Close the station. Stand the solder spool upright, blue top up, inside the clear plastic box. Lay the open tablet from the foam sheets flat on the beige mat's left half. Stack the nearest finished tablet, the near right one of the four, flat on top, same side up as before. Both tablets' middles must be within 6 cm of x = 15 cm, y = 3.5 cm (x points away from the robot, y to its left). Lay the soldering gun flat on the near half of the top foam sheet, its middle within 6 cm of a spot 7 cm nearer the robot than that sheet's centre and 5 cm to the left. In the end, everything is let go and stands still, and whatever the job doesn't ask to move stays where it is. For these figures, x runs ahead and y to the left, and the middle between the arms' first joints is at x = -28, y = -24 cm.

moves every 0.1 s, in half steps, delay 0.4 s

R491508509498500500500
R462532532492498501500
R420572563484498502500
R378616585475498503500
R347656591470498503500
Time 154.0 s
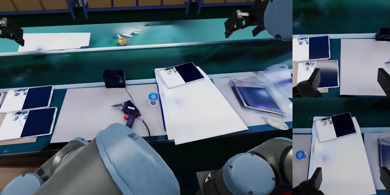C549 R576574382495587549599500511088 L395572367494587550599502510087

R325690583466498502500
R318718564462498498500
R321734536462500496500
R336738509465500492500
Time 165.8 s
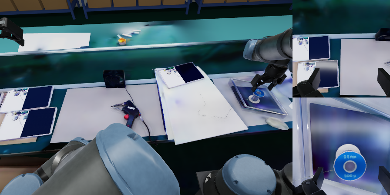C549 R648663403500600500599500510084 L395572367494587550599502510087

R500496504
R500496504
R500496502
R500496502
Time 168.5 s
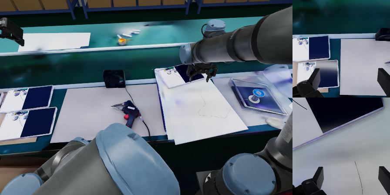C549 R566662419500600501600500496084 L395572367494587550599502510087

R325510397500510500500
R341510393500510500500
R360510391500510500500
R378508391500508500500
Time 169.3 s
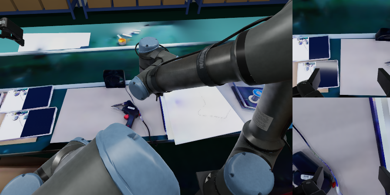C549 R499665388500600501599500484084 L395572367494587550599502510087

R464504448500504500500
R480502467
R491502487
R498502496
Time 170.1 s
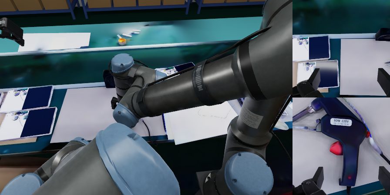C549 R480667366500600501598500479084 L395572367494587550599502510087

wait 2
R502514498500500500485
R502526498500500500485
R502534496500500500485
R502532498500502498480
R502532498500502500481
R500532500500502500481
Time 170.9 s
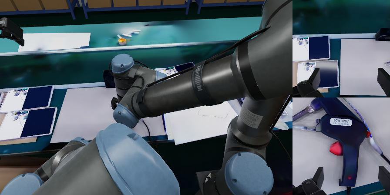C549 R480668365500600501598500479077 L395572367494587550599502510087

R500530498500500500495
R500528500
R500516500500500500460
R500508500500500500460
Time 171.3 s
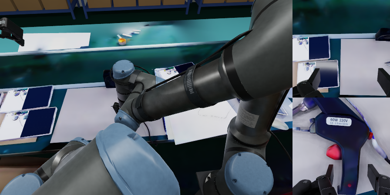C549 R480674365500600501597500478052 L395572367494587550599502510087

R500500500500500500461
R500500500500500500476
R500500500500500500476
R500500500500500500476
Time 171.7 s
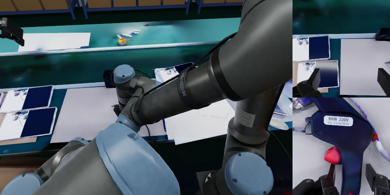C549 R480678365500600501597500478041 L395572367494587550599502510087

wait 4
R500494500
R500488500
R500476500
R498466502
R496466502
R496466502
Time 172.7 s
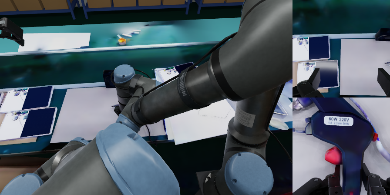C549 R480678365500600501597500478034 L395572367494587550599502510087

R496466502
R498466502
R498468500
R498466502
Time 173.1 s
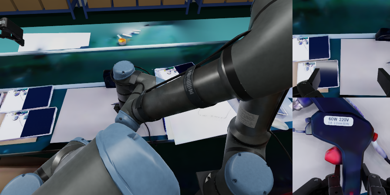C549 R480673365501600501597500478034 L395572367494587550599502510087

R496466502
R496478502
R496490502
R498496502
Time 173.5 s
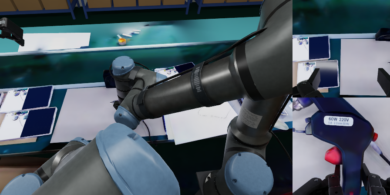C549 R481668365501600501597500478034 L395572367494587550599502510087

R498496502
R498496500
R498496500
hold
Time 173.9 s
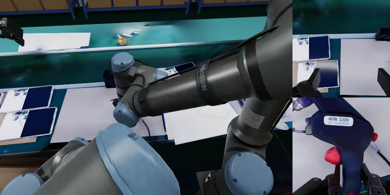C549 R480665365500600501597500478034 L395572367494587550599502510087

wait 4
R517500512500502500490
R570498538500510500490
R643498569500520500490
R710500581500528500490
R748502571500532500490
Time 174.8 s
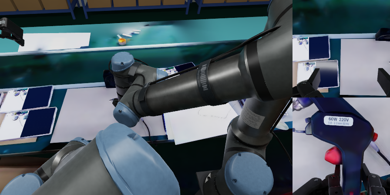C549 R480664365500600501597500478034 L395572367494587550599502510087

R758506546500534500490
R740508518500534500490
R696510496500528500490
R626508488498518500490
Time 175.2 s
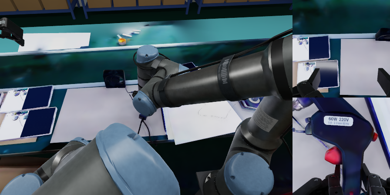C549 R506664376500600501594500466034 L395572367494587550599502510087

R559504493498508500490
R515502496
R502502498
hold
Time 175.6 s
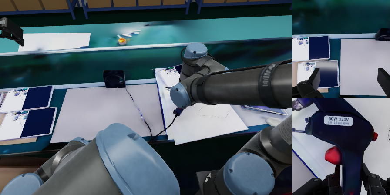C549 R546665380500600501586500448034 L395572367494587550599502510087

R502504498
R502504498
R502502498
hold
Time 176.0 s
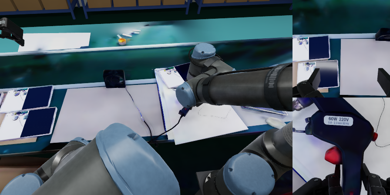C549 R550665379500600500584500446034 L395572367494587550599502510087

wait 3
R500510500
R500522500
R500530500
R500530500
R500526500
R500524500
R500518500
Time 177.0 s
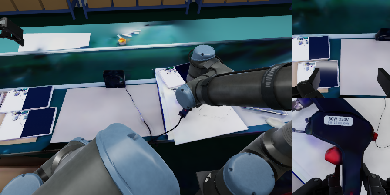C549 R551668379500600500584500446034 L395572367494587550599502510087

R500516500
R500510500
R500508498
R500504500500500500520
